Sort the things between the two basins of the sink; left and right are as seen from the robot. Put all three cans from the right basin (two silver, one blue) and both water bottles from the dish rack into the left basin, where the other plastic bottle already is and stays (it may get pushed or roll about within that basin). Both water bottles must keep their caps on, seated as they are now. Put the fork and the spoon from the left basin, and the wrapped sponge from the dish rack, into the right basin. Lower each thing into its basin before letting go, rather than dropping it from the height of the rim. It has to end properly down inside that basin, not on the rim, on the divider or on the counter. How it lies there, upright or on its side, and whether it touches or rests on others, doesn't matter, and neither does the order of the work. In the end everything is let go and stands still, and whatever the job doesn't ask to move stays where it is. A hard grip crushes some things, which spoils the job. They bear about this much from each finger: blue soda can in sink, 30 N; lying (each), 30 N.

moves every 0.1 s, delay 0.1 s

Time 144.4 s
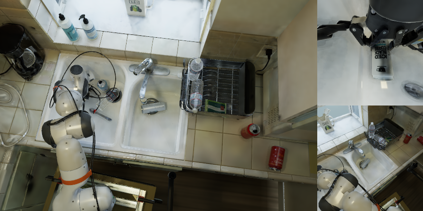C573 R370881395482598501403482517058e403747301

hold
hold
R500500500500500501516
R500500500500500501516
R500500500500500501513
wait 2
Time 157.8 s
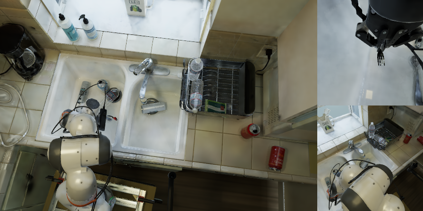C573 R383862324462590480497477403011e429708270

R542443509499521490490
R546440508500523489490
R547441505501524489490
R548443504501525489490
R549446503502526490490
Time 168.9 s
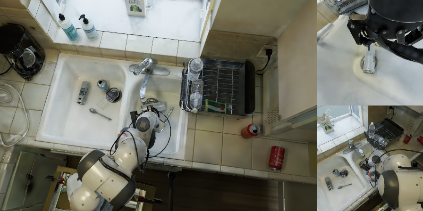C573 R493847344512592538480464591076e456708251

R500505524506503505500
R500504521505502504500
R500503520505502503500
R500503519504502502500
R500503519504502502500
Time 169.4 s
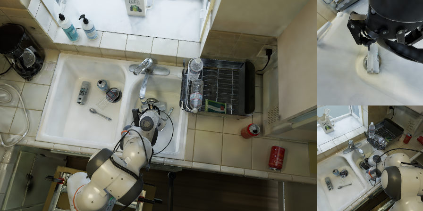C573 R493851349508590542484459590076e462713252

R500503518504501502500
R500501516503501501500
R500499514503501501500
R500498512
R499496511
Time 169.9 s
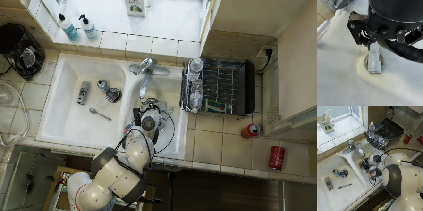C573 R493853350507590543485458590076e465715253

R499496511
R499496511
R499497509
R499498506
R500499503
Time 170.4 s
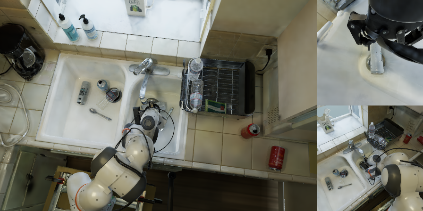C573 R493852353507589545486456589076e464715254

hold
hold
hold
hold
hold
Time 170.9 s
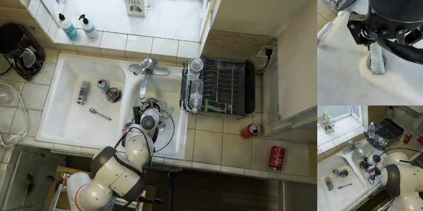C573 R493852353507589545486456589076e464716255

hold
R501509505
R502518510
R503528516499501500500
R503535521
R503539524
R504540525
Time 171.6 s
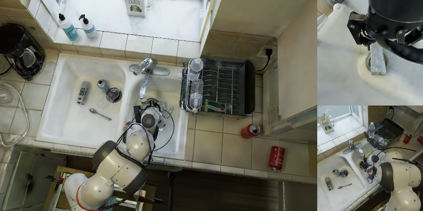C573 R494860357507590544486457589076e465721262

R505535521
R506530518
R506518512
R505509508
R504503504501501500481
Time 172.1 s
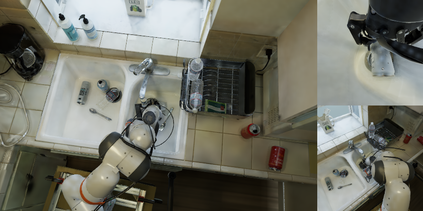C573 R494870362507590544486457589076e467729270

R503499502501501499481
R502499501500501500484
R500500501500500500495
hold
hold
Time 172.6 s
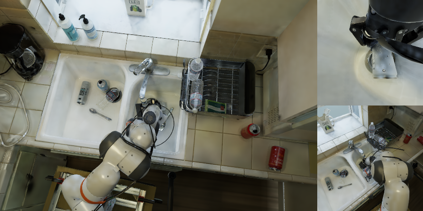C573 R495870363508589545486457589057e467730271

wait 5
R499491497
R499481494500501500500
R500465486502503499500
R501451477503504499500
R499447470503506499500
R497448466504506499500
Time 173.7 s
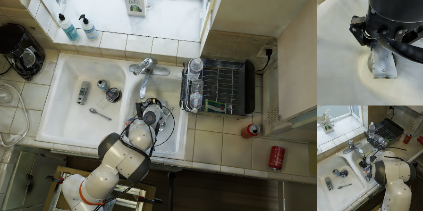C573 R497862363509588547487454588057e466726268

R494463470502505499500
R492476477501504500500
R491486483501503501500
R492491488501503501500
R494493490501503501500
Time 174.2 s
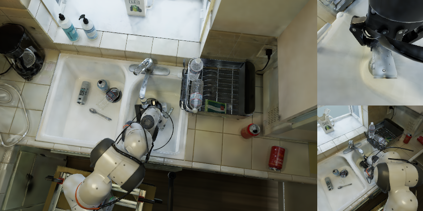C573 R497854358512587548488453587057e462718262

R495493491
R496493492
R498494493
R500496496
R501498498
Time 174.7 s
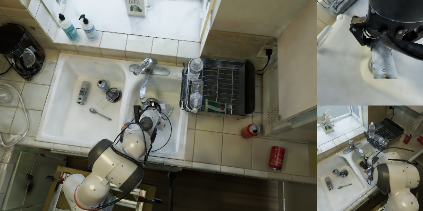C573 R495853355512586549491452587057e461717261

hold
R501502501
R501502501
R501502501
R500502502
R500502502
R500502502
R500502502
R500502502
R500502502
R500502502
R500502502
R500502502
R501501502
R501501502
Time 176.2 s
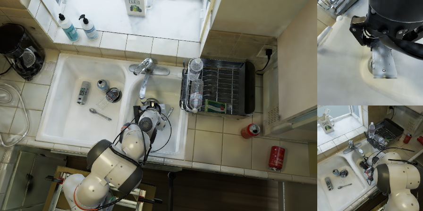C573 R495853355512587549491452587057e460716261

R501500502
R501500502
R501500502
hold
hold
hold
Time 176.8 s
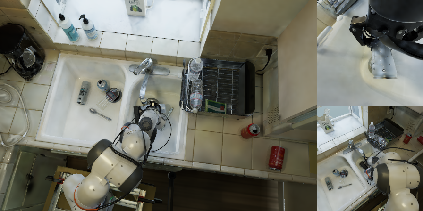C573 R495853356512586549491452587057e461716261

hold
R500490493502501499500
R501479487503503499500
R499462474506507498500
R497447460508510498500
R491433448510513498500
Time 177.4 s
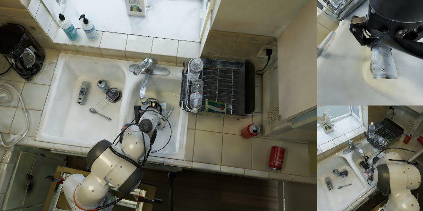C573 R497848355515583553493447585057e459715259

R489446453507510498500
R483444450507511498500
R473444453507510499500
R465439453508510500500
R458444458506507500500
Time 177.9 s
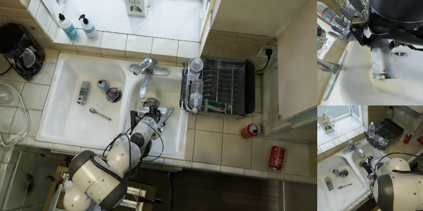C573 R495826343525574563503435576057e445702247

R454452463503505499500
R451462472501502499500
R449470479499500499500
R447477486498497499500
R448483490497495498500
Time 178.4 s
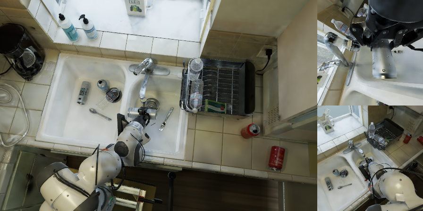C573 R478811338524570568503430571057e426695238

R450490493496494497500
R452494496495493496500
R452499498494491496500
R452502500494489496500
R454505502494488495500
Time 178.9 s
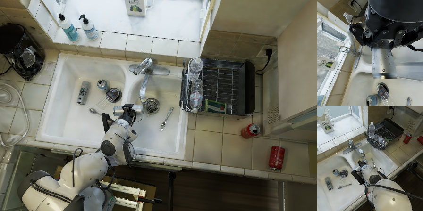C573 R461807342518569570493430571057e416694233

R456508503495487494500
R457511505495485494500
R456514506495483492500
R457516508496482492500
R456519510496481492500
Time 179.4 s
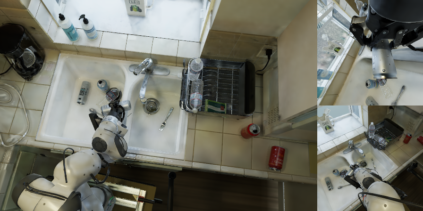C573 R444808346508570571476432570057e414694233

R456522511496480493500
R455523512497479493500
R456523513497478493500
R456525514497477493500
R456526513496477493500
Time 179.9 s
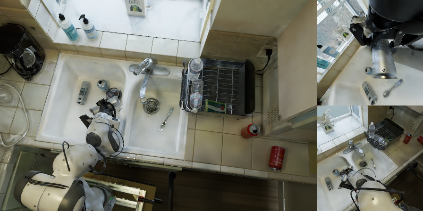C573 R428813351498572569453438563057e416695239

R456528512496477493500
R457531509495477492500
R457533506494478491500
R458536503493478491500
R458537501492478491500
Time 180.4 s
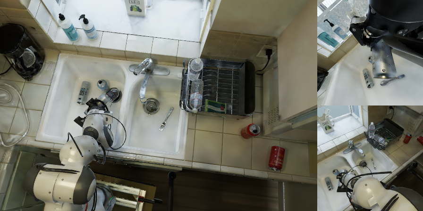C573 R412821355486575565432445549057e423697247

R459538499491478491500
R461539498490479491500
R462539497489479491500
R463540497489480492500
R465540496488480492500
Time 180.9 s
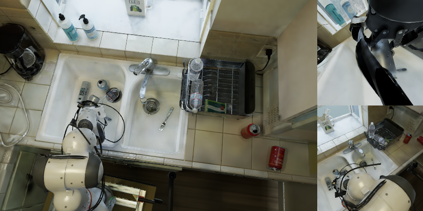C573 R395834354478582552416457532057e427701258

R466540496488480493500
R467540496487480494500
R467540497487480496500
R468541499486480497500
R466541500486479499500
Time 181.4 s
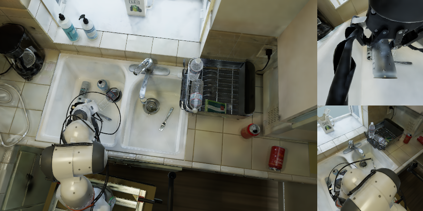C573 R382847352473590534408466518057e429707268

R465541501486479500500
R465540502486480502500
R468541503486481503500
R471541504487483504500
R480530505491487503500
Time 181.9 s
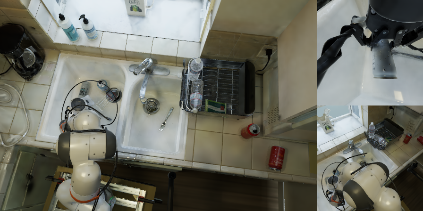C573 R370862352467594512406466503057e435719281

R484528505493489503500
R486525503494491502500
R488523502495491501500
R490519502496492500500
R494516502497493499500
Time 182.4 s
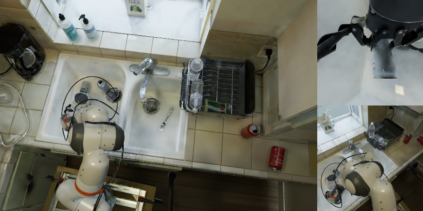C573 R364871353461592503408461499057e439730289

R498514502498495498500
R500512501499495498500
R501511501499496497500
R502510501499496497500
R502509501499496497500
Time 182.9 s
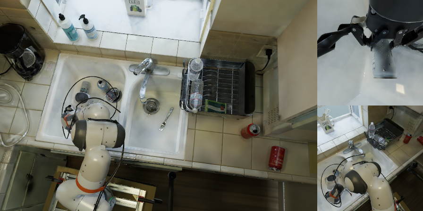C573 R362876353460592500408460498058e439735293

R502509501500496498500
R503506501500496498500
R503503501500496498500
R504500502500496498500
R504499502500496497500
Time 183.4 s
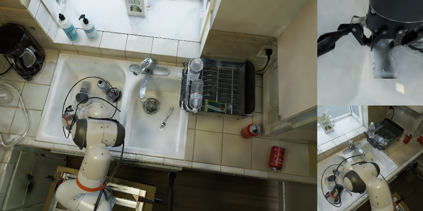C573 R361879353460592499408460497058e439738294

R504498501500496497500
R504498500500496497500
R504498500500497498500
R503498500
R502498499
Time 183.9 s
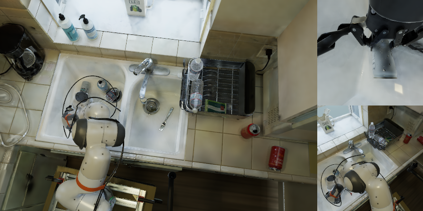C573 R362879353462592498408462494058e439738295

R501498499
R501498499
R500498499
R500498499
R500498499
R500498499
R500498499
R501498499
R501498499
R501498499
R501499498
R501499498
R501500498
R500500498
R500500498
hold
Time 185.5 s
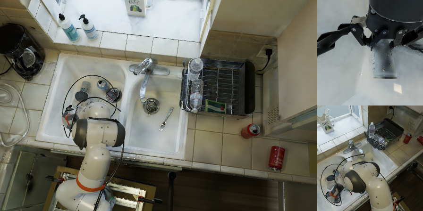C573 R362879353462593498408462494058e439738294

hold
hold
hold
hold
R500500500500501500516
R499500500500501500516
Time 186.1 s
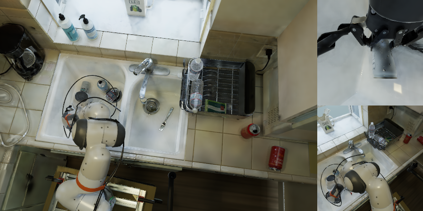C573 R362879353462593498408462494059e439737294

R499500500500500500513
hold
hold
hold
hold
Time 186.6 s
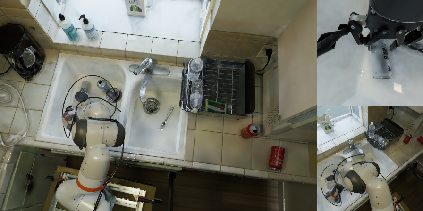C573 R362879353462593498408462494074e439737294

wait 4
R503489501
R506478501
R515461501503499497500
R524449499505498494500
R531454496510494489500
R535463492513491485500
R537477490514486483500
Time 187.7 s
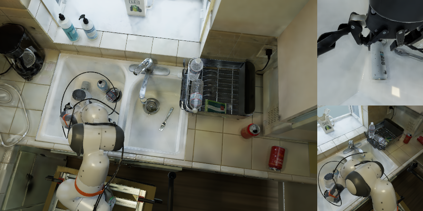C573 R368865355468595504406469488074e438726287

R537487492514483482500
R536493495512480483500
R535495497509478485500
R534497498506475486500
R535500498503474486500
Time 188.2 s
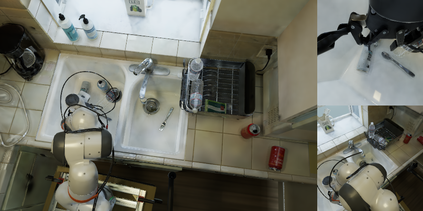C573 R379862352485598511406489467074e431716280

R536504496500473486471
R535506496499473486471
R535508497497472488474
R535508498496472489484
R536509500495472491494
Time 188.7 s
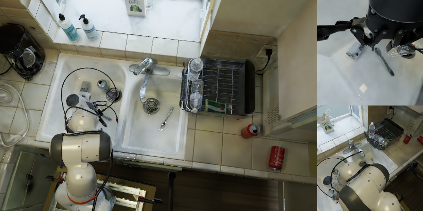C573 R391863350497600507421502439047e431714277

R537510501495471492500
R534513502494473495500
R529516503494475497500
R523518504495479499500
R513516506496485500500
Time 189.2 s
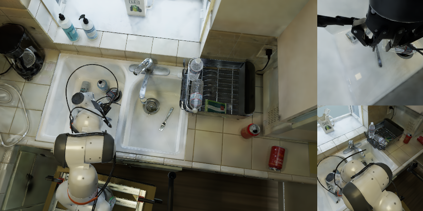C573 R404865348505600501443504418044e434714277

R507518506497489501500
R503519507498492501500
R502520507498493501500
R503520507498494501500
R503520507499495501500
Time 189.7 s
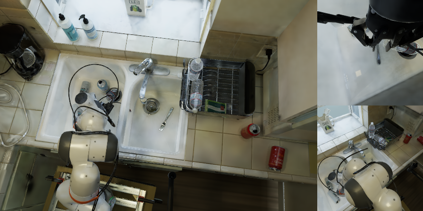C573 R406869347506600499451502413044e436716279

R503520508499495501500
R503520508499495501500
R501517508499496502500
R500514509500496502500
R499512509500496501500
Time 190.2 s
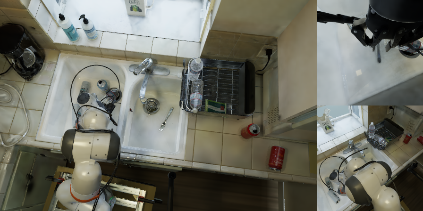C573 R408872347505600498453500412044e438719280

R499510509500497501500
R499510508500497501500
R499510508500497501500
R499510507500497501500
R499508505
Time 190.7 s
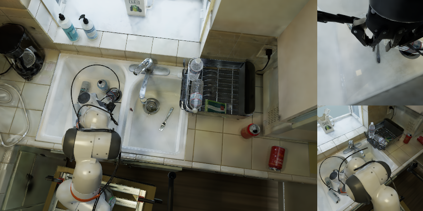C573 R408873348505600498455500411044e438720282

R499505503
R499501502
R499498501
R499497500
R500497499
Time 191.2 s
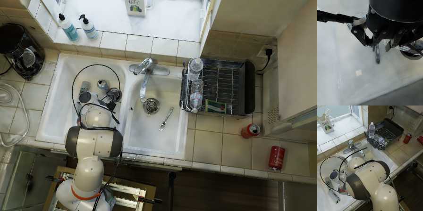C573 R407875349504600498456500410044e439722283

R501497499
R501497499
R501497499
R501497499
R501497499
R501497499
R501498498
R501499498
R500499497
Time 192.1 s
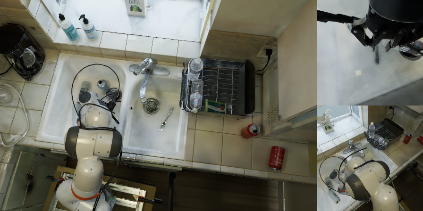C573 R408874350505600498456500410044e439722283

R500500497
R499500497
R499500498
hold
hold
